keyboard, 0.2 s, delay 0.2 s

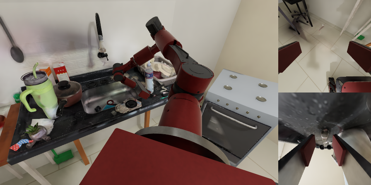R 86 577 751, 70 65 29, -37 -1 93, 33. L -557 736 -292, -70 65 28, 36 -2 93, 92. Base. Head -69 37. Camera 606, 1 60 80, 100 -1 0

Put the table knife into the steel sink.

R> d1 f2 w1 x1
